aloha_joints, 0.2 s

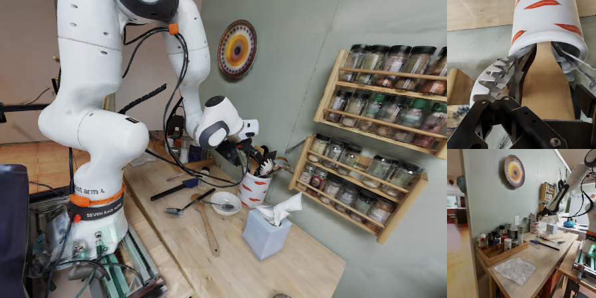R joints 37 0 -51 -156 -1 204 -1, 552 -135 253, 71 -18 -68, 23 97 -2, 74. Camera -102 -513 568, 70 61 -37, 70 -68 20
[0.654, -0.003, -0.893, -2.729, -0.010, 3.565, -0.020, 0.84]

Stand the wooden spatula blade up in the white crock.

[0.660, -0.008, -0.891, -2.746, -0.014, 3.601, -0.001, 0.84]
